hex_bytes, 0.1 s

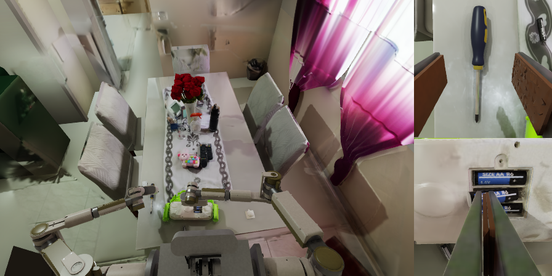R -71 1225 467, 1 100 0, 100 -1 -1, 0. L -360 1173 548, -5 91 41, 99 0 13, 52. Camera 1302, 0 77 64, 100 0 0

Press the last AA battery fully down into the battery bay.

803808819800800800FFF800800800800800800613
